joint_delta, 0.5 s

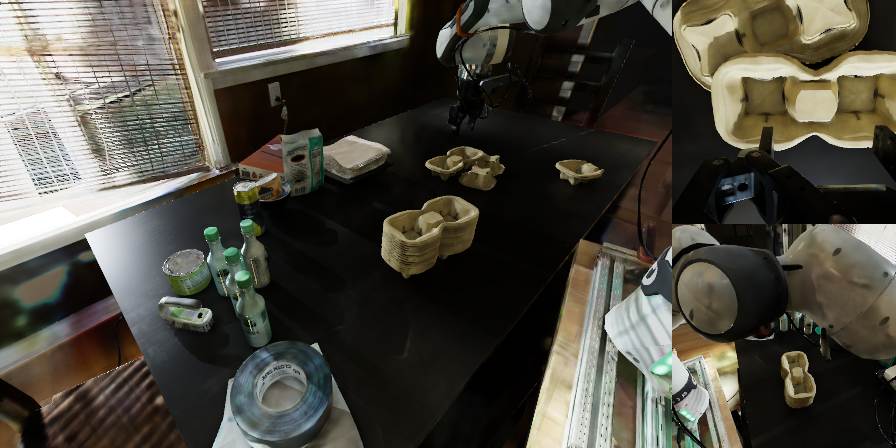R joints -32 57 -24 -69 24 123 -42, 502 -571 139, 1 -2 -100, 28 96 -1, 74. Camera 199 506 540, 50 -64 -58, -80 -59 -4

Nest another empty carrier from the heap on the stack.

R492532504547499470499499
